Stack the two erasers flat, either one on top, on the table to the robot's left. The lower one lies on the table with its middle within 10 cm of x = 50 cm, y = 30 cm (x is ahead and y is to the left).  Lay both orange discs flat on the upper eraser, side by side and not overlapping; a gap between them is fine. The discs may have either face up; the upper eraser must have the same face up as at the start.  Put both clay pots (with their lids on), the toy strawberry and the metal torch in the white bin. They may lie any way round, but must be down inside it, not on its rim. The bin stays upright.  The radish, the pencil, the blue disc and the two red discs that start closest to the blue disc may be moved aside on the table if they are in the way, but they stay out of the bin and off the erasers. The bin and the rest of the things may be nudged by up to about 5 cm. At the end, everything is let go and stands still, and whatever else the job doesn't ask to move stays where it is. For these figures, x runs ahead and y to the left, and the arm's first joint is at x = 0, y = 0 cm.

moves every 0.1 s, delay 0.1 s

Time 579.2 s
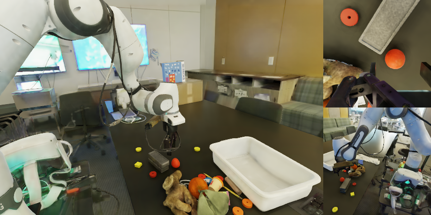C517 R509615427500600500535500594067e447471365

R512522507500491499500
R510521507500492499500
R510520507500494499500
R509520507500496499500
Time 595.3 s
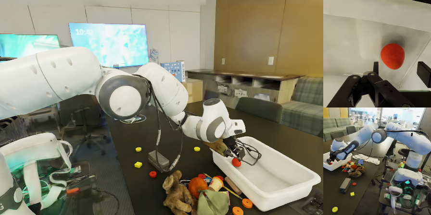C517 R588622421540590517456503590059e471516356

R454444458488489516500
R447464457488488517500
R443481456489488516500
R449493462492490514500
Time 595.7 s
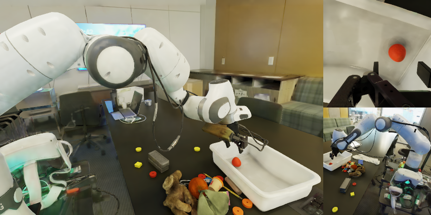C517 R581607411528595511447506585059e471497350

R450503463493491513500
R452509464493492512500
R452510464493492512500
R454513464494492512500
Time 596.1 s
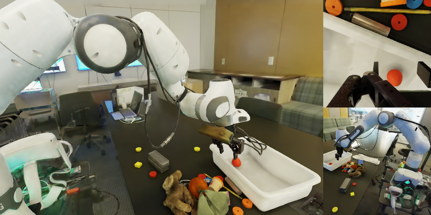C517 R570610402517598507439505579059e470489345

R457513465494492511500
R461511467495493510500
R469506475496494508500
R474506480497496507500
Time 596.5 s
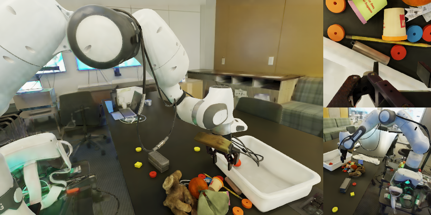C517 R561616394508600503433503574059e470487342

R479505483497496506500
R481505485497497505500
R484505487497498504500
R486504488498498504500
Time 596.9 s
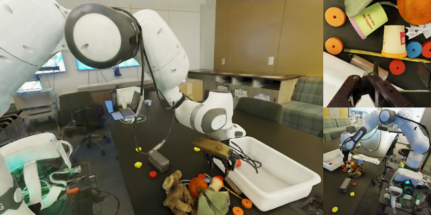C517 R557619390504600502430501572059e470487341

R488503490498498503500
R491504491498499503500
R493505492
R494507493
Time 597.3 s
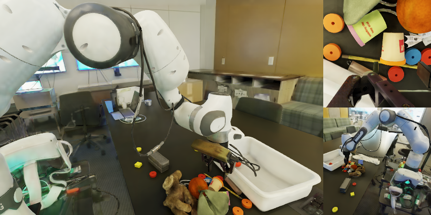C517 R554622389502600501429501571059e470487340

R495507493
R496505493
R498503494
R499501494
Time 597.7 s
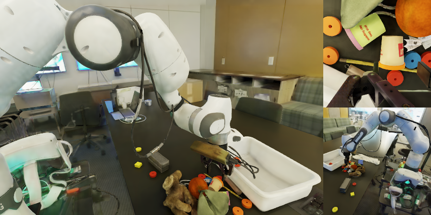C517 R553623388501600501429500571059e470487340

R499500494
R499500494
R499500494
R499500495
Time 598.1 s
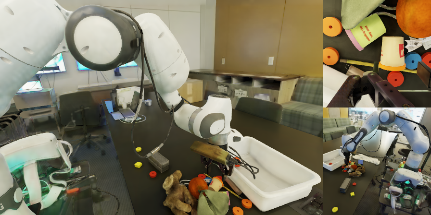C517 R553624388501600501429500570059e471487340

R498500497
R498500499
R498499501
R498499501
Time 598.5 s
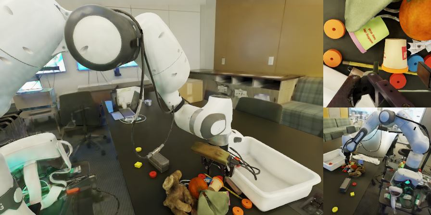C517 R553624387501600500429501570059e471487340

R499499501
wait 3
R500502500
R499505499500502500500
R498513499
R498519499500503500500
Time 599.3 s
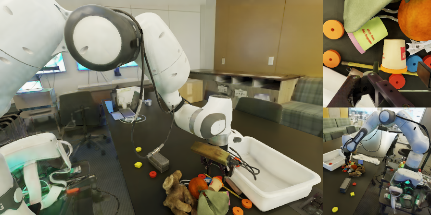C517 R553624387500600500429500570059e471488340

R499519499500503500500
R502519500500503499500
R506517501500503498500
R508515501501502497500
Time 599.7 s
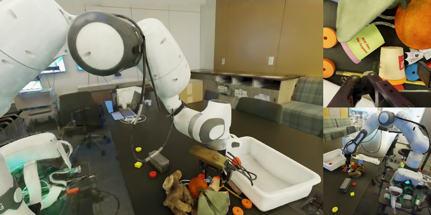C517 R550629386497600499430499571059e472490340

R510515501501502496500
R510514501500501496500
R511514501500501496500
R511514502500501496500
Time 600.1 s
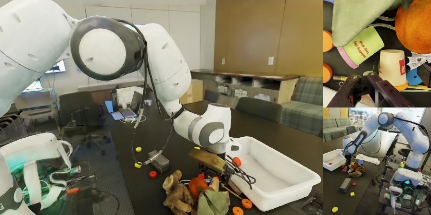C517 R549632386497600500430498572059e472492340

R511512502500501496500
R511509502500501496500
R511507502500501496500
R510505502500501496500
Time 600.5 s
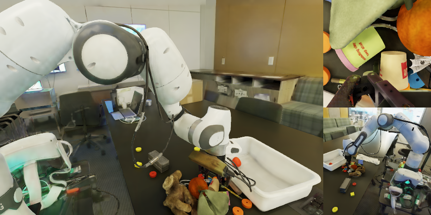C517 R550634386497600500430498572059e473494340

R510504502500501496500
R508504502500501497500
R505503502
R502502502
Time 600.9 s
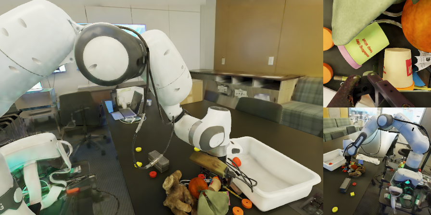C517 R552635386500600500431500572059e473494340

hold
hold
hold
hold
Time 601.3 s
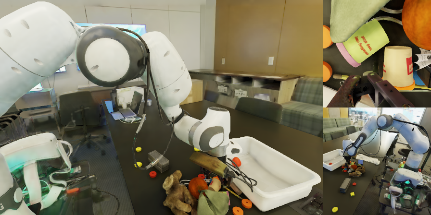C517 R552635387501600500431501572059e473495341

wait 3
R499499500500500501460
R499499500500500501460
R499499500500500501460
R499500499500500501460
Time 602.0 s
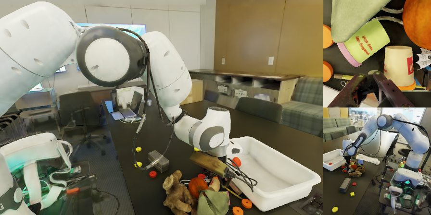C517 R552635387501600500431501572045e473495341

R498500499500500501460
R498500499500500501460
R498500499500500501460
hold
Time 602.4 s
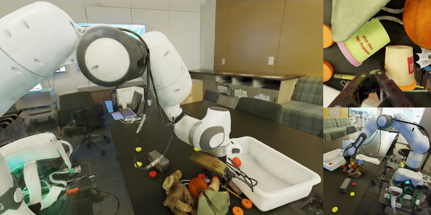C517 R552635387501600500431501573043e473495341

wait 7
R499494500
R499487500
R501470502501502498490
R502453504502504496490
R503434507503508493490
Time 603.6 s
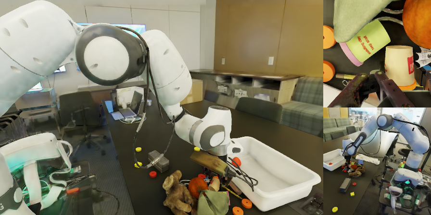C517 R553633386501600500432500573043e472493341

R503421508504511491490
R509422513505513490490
R516428516506514488490
R525448520507514488490
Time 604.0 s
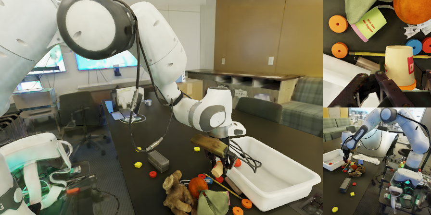C517 R557613389507600503439502579043e468482340

R531465523507513489490
R536478524506512489490
R543488525506512489490
R550494528506512489490
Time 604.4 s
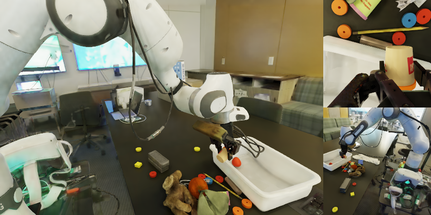C517 R564602394516598507450502586042e465478341

R550499528507511489490
R549513528507511488490
R547524526508512488490
R541527523507510489490
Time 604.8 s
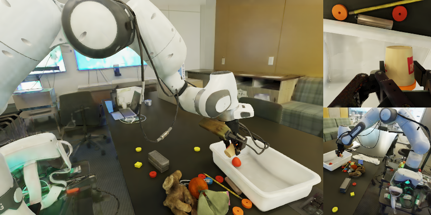C517 R575601400524597510459501591042e468484345

R535534521507509489490
R532537519507509489490
R529539518507509490490
R525531516505507491490
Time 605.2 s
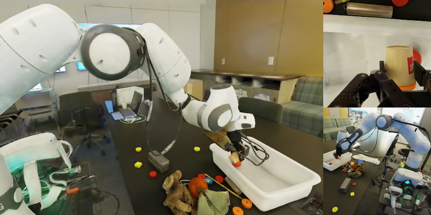C517 R582612403531594513468497595042e471496348

R524526516504505492490
R523520515504504492490
R522516515504504492490
R520514513503503492490
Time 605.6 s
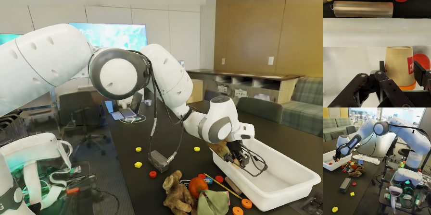C517 R585622405534593514473495596042e473506350

R518512513503503493490
R516509512503502493490
R514504512502501494490
R514503511502501494490
